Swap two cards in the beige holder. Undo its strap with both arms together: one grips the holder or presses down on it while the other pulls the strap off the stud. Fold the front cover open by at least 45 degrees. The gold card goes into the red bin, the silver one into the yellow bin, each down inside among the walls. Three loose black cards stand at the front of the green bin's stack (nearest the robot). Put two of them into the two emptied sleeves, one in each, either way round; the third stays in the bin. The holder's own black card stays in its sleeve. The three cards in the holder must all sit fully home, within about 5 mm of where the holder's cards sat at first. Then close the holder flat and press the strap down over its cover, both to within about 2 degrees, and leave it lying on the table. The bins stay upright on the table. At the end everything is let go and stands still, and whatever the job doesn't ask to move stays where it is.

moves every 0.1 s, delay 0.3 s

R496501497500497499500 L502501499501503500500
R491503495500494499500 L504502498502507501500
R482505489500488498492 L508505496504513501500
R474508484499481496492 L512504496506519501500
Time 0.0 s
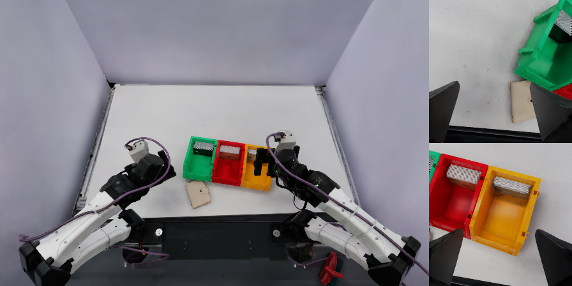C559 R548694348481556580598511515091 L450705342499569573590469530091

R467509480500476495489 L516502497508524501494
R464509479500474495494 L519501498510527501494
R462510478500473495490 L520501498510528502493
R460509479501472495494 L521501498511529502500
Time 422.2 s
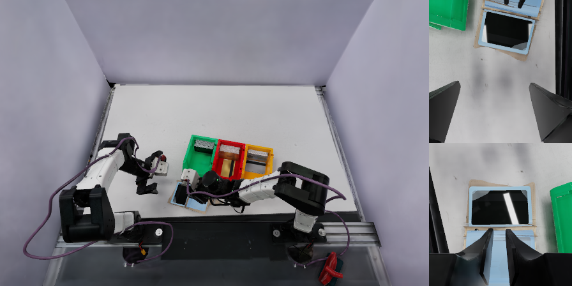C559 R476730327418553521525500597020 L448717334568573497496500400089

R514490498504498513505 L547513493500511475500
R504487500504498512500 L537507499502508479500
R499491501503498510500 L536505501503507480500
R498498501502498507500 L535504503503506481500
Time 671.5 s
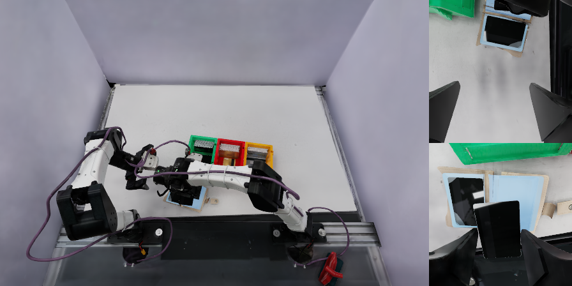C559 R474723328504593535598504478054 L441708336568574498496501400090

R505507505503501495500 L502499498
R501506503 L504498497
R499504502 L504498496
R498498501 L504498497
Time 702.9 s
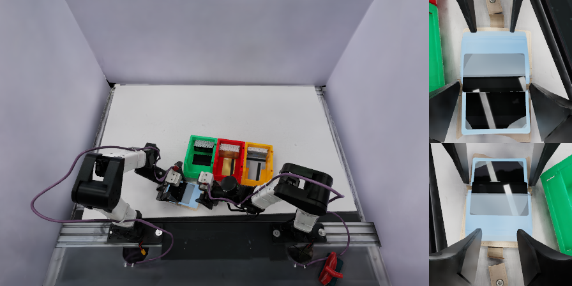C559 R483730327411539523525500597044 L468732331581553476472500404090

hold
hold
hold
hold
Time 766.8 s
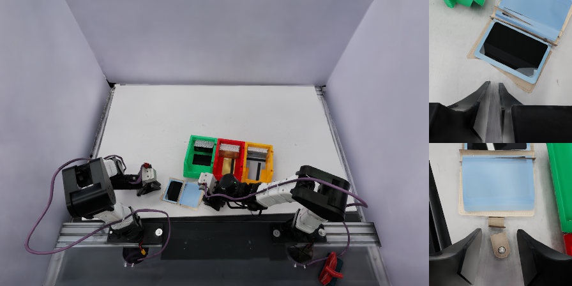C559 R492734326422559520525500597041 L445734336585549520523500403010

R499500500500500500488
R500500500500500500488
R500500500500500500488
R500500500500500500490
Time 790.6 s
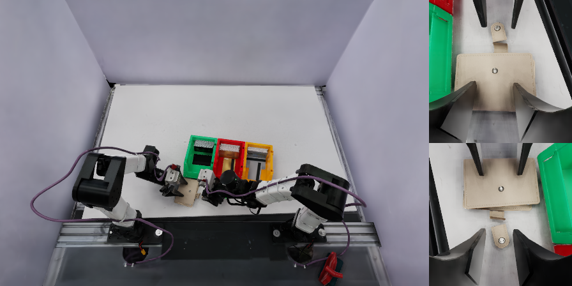C559 R490731328418554520524500597035 L471732332589543483481501402050

R503502498 L502500495497499496500
R502502497 L501501495496499496500
R503502497 L501503495497499497500
R502502498 L501505495497499497500
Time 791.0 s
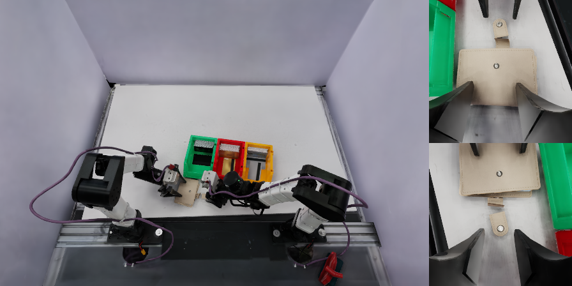C559 R493733327419555520525500597037 L470732333589542485482502402054

L501506495
L500508495
L500510495
L499512495
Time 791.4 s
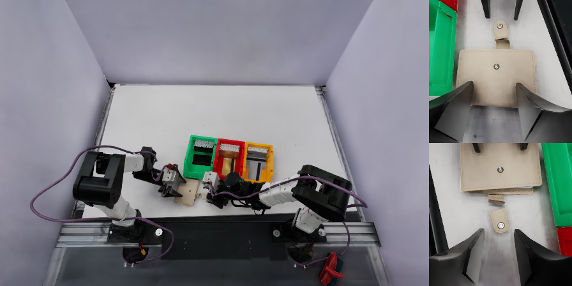C559 R494734327419555520524500597037 L470732332591540485484501401054

L498512495
R501502499 L497511496500501503500
L497511496500501505500
L496511496500502505500
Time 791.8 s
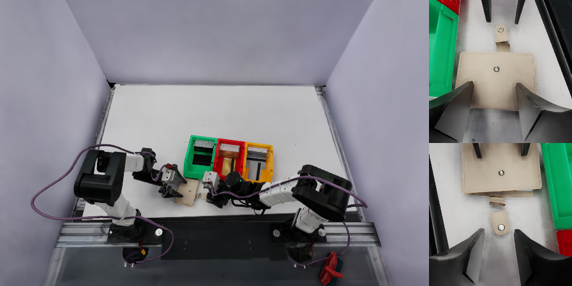C559 R493733327418554519523500597037 L471732332593535486485500401054

L496511496500502505500
L496511496500502505500
L496511496500501505500
L496511496500501505500
R499503501 L496511496500502505500
R498504502500500501500 L496511496500502505500
R497505503500500502500 L496511496500502505500
R496507503501499503500 L496511496500501505500
R497507503 L496511496500501505500
R497505502 L496511496500501505500
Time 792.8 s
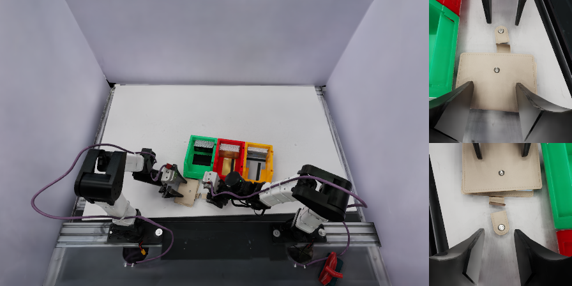C559 R493733327418553519523500597037 L471732332593535486485500401054

R497503502 L496511496500501505500
R498502501 L496511496500501505500
R499503501 L496511496500501505500
R499503501 L496511496500501505500
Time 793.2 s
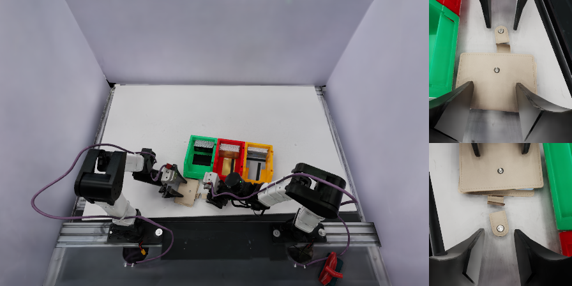C559 R493735327417553519522500597037 L471732332593535486485500401054

R499503501 L496511496500501505500
R499503501 L496511496500501505500
R500503501 L496511496500501505500
R500503501 L496511496500501505500
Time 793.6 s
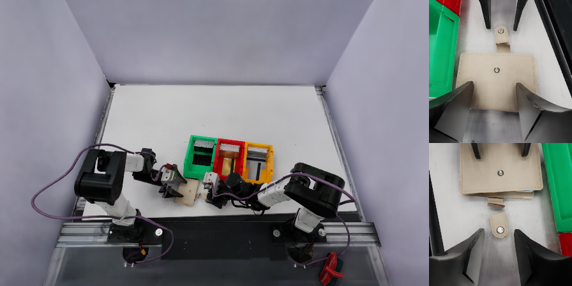C559 R492735328416551519522500597037 L471732332593535486485500401054

L496511496500501505500
L496512496500501505500
L496511496500501505500
L496511496500501505500
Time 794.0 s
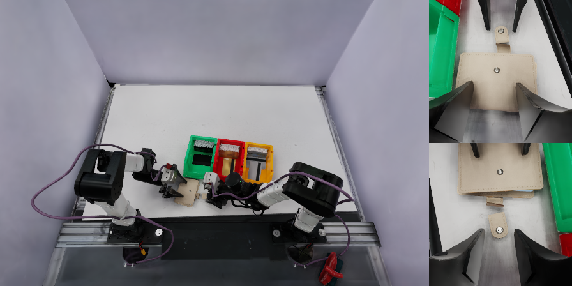C559 R492736328416551519522500598037 L471732332593535486485500401054

L496511496500501505500
L496511496500502505500
R500502500 L496511496500501505500
R500502500 L496511496500501505500
R500503500 L496511496500501505500
R500503499 L496511496500501505500
R501503499 L496511496500501505500
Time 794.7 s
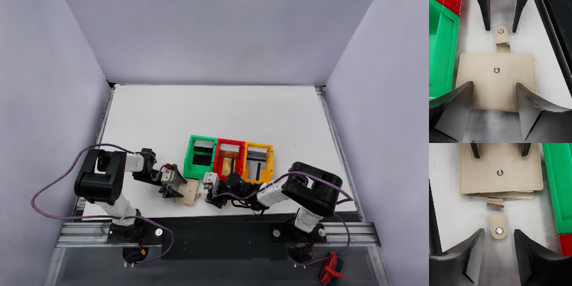C559 R492736328416551519522499598037 L471732332593535486485500401054

R501503499 L496511496500501505500
R502503499 L496511496500502505500
R502503499 L496511496500501505500
R502503499 L496511496500501505500
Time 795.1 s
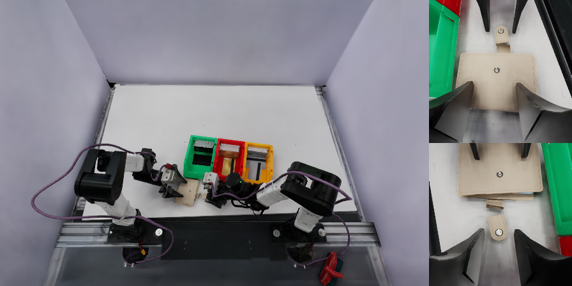C559 R492736328416550519522499598037 L471732332593535486485500401054

R502503499 L496511496500501505500
R502503499 L496511496500501505500
R502503499 L496512496500501505500
R501503499 L496511496500501505500
R501503499 L496511496500501505500
R501503499 L496511496500502505500
R502503499499500498495 L496511496500501505500
R502503499499500498495 L496511496500501505500
R502503499499500498494 L496511496500501505500
R502503499499500498494 L496511496500501505500
R502502499499500498495 L496511496500502505500
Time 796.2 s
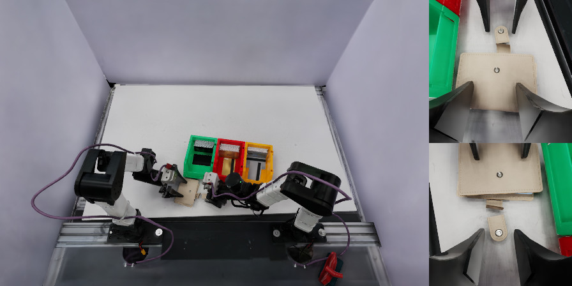C559 R492736328416550519522499598033 L471732332593535486485500401054

R502502499499500498494 L496511496500502505500
R502502499499500498494 L496511496500501505500
R502502499499500498494 L496511496500501505500
R502502499499501499494 L496511496500501505500
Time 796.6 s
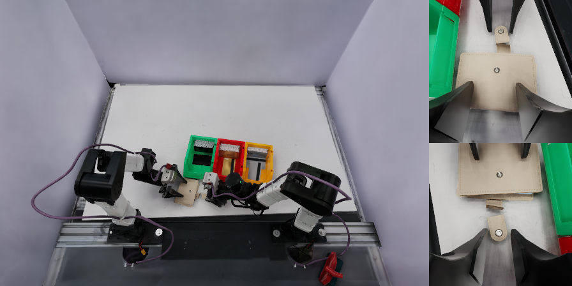C559 R492736328416550519522499598027 L471732332593535486485500401054

R502502500499501499494 L496511496500502506500
R502502500499501499494 L496512496500502506500
R502502500499501499494 L496512496500502506500
R502502500499501499495 L496511496500501506500
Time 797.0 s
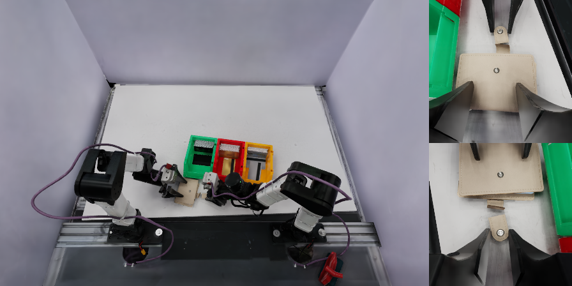C559 R492736328416550518521499598020 L471732332593534486485501401054

R502502500500501499495 L496511496500501506500
R502502501500501499507 L496512496500501506500
R501502501 L496512496500502506500
R502502501 L496511496500502506500
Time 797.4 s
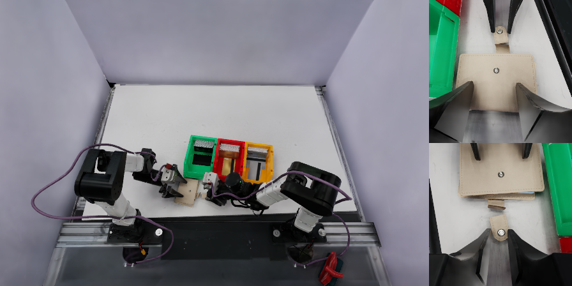C559 R492736328416550518521499598020 L471732332593534486485501401054

R501501500 L496511496500502506500
L496512496500502506500
L496512496500502506500
L496511496500502506500
L496512496500502506500
L496511496500502506500
L496511496500502506500
L496512495500502506500
L496514495500502506500
R501499500 L496515495500502506500
R501497500499500498500 L496515495500502506500
R500495500 L495515495500502506500
R500493500499500497500 L495515495500502506500
R499491500499500497500 L495515495500502506500
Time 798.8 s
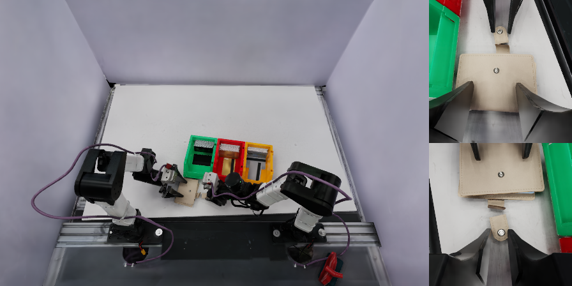C559 R492736328416551518521500598020 L471732332593534486485500401054

R498489500500500496500 L495516495500502507500
R496486501500500496500 L494516495500502508500
R494483502501500497500 L494516495500502508500
R492482502501500498500 L494515495500502508500
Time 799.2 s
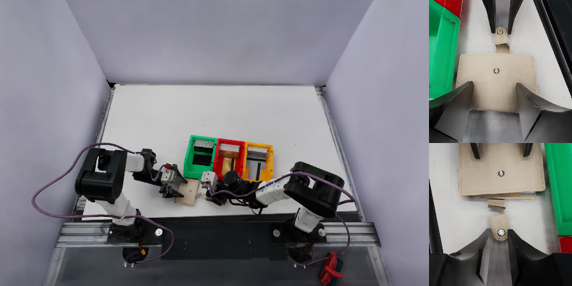C559 R492736328419555517521501598020 L471732332594533486485500401054

R490480503502500499500 L493516495500502508500
R489479503 L493516495500502508500
R487478504503500501500 L493516495500502508500
R486476504503499502500 L493516495500502508500
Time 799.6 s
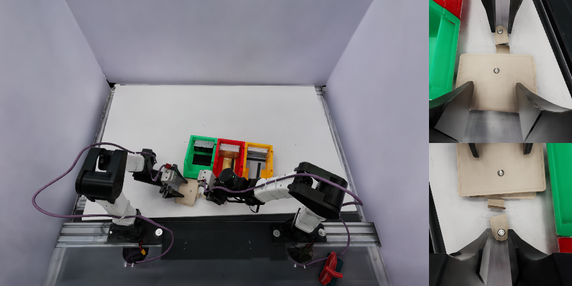C559 R492735328424563516522502598020 L472732332594532486485500401054

R484474505503499503500 L493516495500502509500
R484475505504499505500 L493516495500502509500
R484476505505499507500 L493516495500502509500
R484476505505499508500 L493516495500502509500
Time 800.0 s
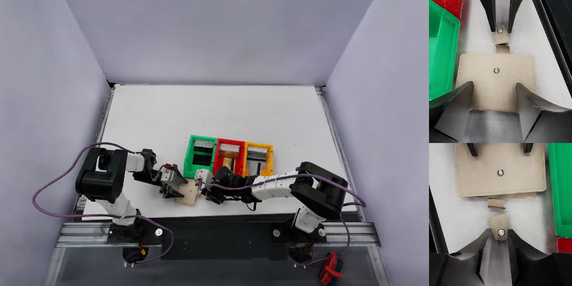C559 R492734328429568515523503597020 L472732332594531486485500401054

R484476505505499509500 L493516495500502509500
R484476505505499509500 L492516495500501509500
R484476505505499509500 L492516495500501509500
R484477505505499509500 L492516495500501509500
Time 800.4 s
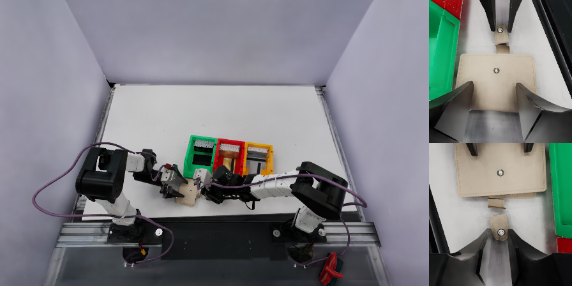C559 R492734328430570515523503597020 L472732332594531486485500401054

R484477505505499509500 L492516495500502509500
R484479506504499509500 L492516495500502509500
R485481506504499508500 L492516495500502509500
R486484506503499507500 L492516496500502509500
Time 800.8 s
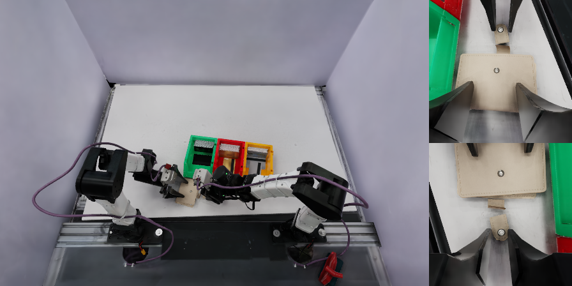C559 R492733328430569515523502597020 L472732332594531486485501401054

R487487506503499507500 L492516496501502509500
R488489505503500506500 L492516496501502509500
R490490505503500506500 L493516496501502509500
R491492505502500505500 L492516495500502509500
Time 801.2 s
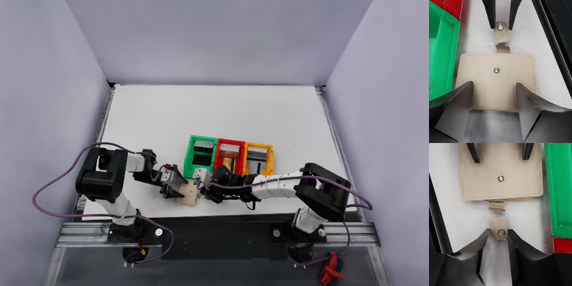C559 R491732328428568516523501597020 L472732332594531486485501401054

R492493505502500504500 L492516495500502509500
R493495504502500504500 L492516496500502509500
R497499502 L493516495500502509500
R502504500 L492516496501502509500
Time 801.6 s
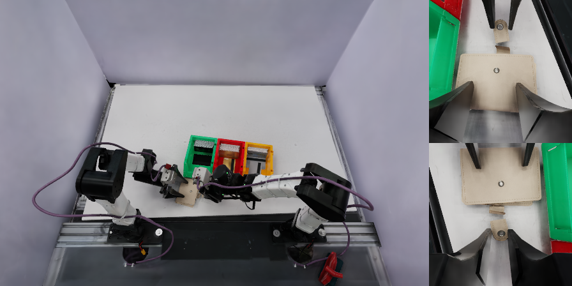C559 R489729328426565516522501598020 L472732332594531486485501401054

R504507499 L492516496501502509500
R505507499 L492516495500502509500
R505507499499500497500 L492515495500502509500
R505507499499500497500 L492515495500502509500
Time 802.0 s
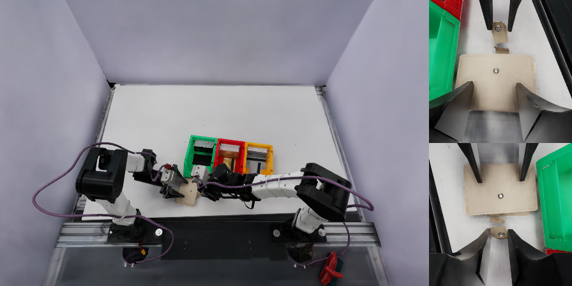C559 R487727329423562517522500598020 L472732332594531486485501401054

R505507498499500497500 L492516495500502509500
R505507499499500497500 L493516496501502509500
R505507498499500497500 L493516496501502509500
R505507499499500497500 L492516496500502509500
R504507498499500497500 L492516495500502509500
R502506499 L492516495500502510500
R499505499499500499500 L492515495500502510500
R496504501 L492516496500502509500
R493503501 L492515496500502509500
R491503502500500500500 L492515496501502510500
R491504502 L492516496501502510500
R492505502500501500500 L492515496501502509500
R492506502 L492515496500502509500
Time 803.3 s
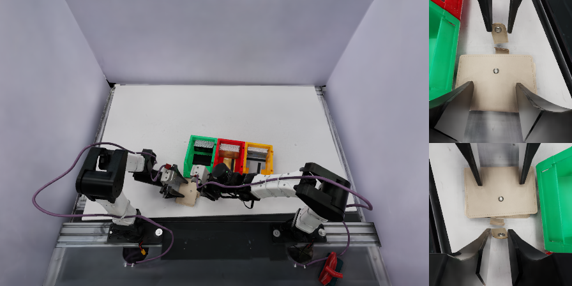C559 R486727329422561517521500598020 L472732332594531486485501401054

R492506502499501500500 L492515495500502509500
R492506502 L492515496501502509500
R496506502 L492515496501502509500
R498506501 L492515496501502509500
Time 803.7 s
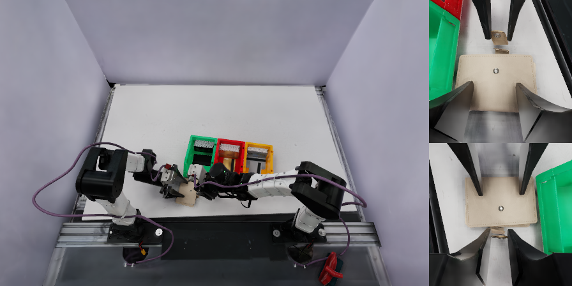C559 R482726330421559517520500598020 L472732332594531486485501401054

R501506500 L492515496501502509500
R501506500 L492515496501502509500
R502506500 L492515496501502509500
R502505500 L493515496501502509500
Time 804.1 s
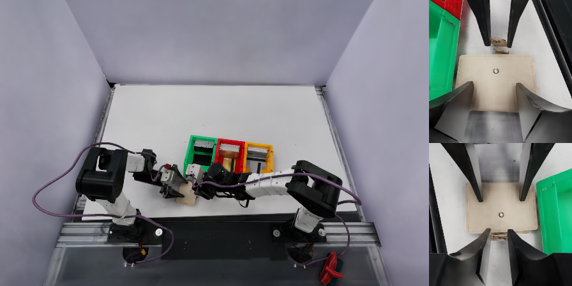C559 R481727330420558516520500598020 L472732332594531486485501401054

R502505500 L493515496501502509500
R502505500 L492515496501502509500
R503505500 L492515495500502510500
R503505500 L492515495500502509500
R504505500 L492515495500502509500
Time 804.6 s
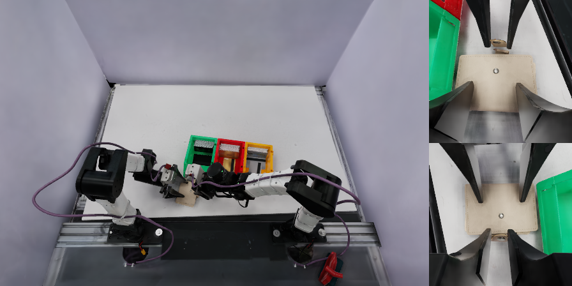C559 R480727331420558516520500598020 L472732332594531486485501401054

R504504500 L492515496500502509500
R504504500 L492516496501502509500
R504504500 L492515496501502509500
R504504500 L492515496501502509500
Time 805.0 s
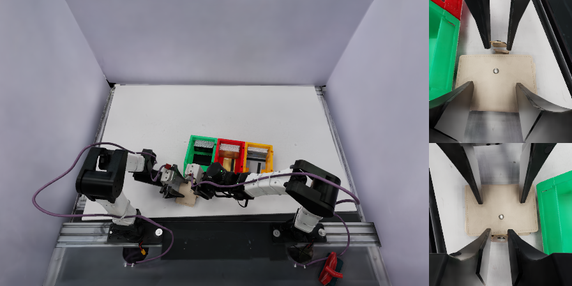C559 R480727331420558517521500598020 L472732332594531486485501401054

R504504500 L492515495501502509500
R504504500 L493515496501502509500
R504504500 L492515496501502509500
R504504500 L492515496500502509500
R504504500 L492515495500502510500
R503504499 L492515495500502509500
R503504499 L492515496501502509500
R503504499 L492515496501502509500
R503503499 L492515496501502509500
R503503499 L492515496501502509500
R503503499500500499514 L492515496501502509500
R503503499500500499513 L493515496501502509500
R502502498500500500510 L493515496501502509500
R496497496500497503500 L492515496501502509500
R494494496500496505500 L492515495500502509500
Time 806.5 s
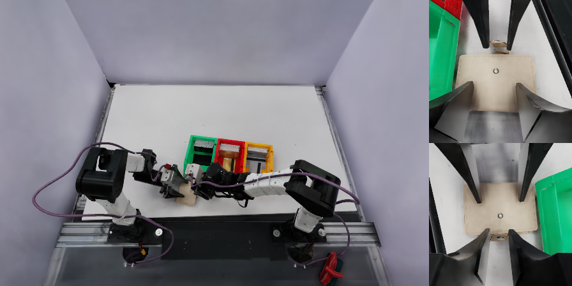C559 R482729331423561519524499597032 L472732332594531486485501401054

R493493496500496505500 L492515495500502509500
R493493497500497505500 L492515495500502509500
R493492497500497505500 L492515496501502509500
R497492497501498506500 L492515496501502509500
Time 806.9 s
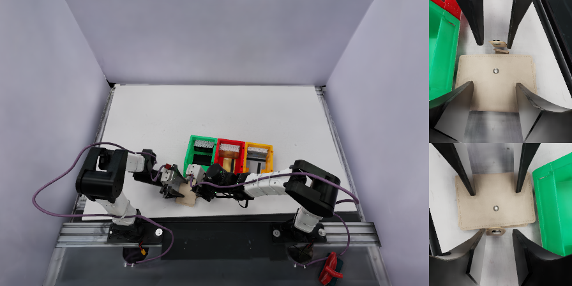C559 R483730331424562520525499597032 L472732332594531486485501401054

R503492497501498507500 L493515496501502509500
R507492497501499507500 L492515496501502509500
R506487499502499508500 L492515496501502509500
R502480502503500510500 L492515495500502509500
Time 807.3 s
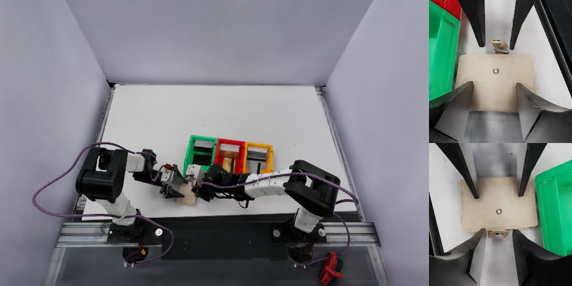C559 R483730330422560518523500597032 L472732332594531486485501401054

R501479503504500510500 L492515495500502509500
R502481502503500510500 L492515496501502509500
R503483502503500509500 L492515496501502509500
R501485502502500507495 L493515496501502509500
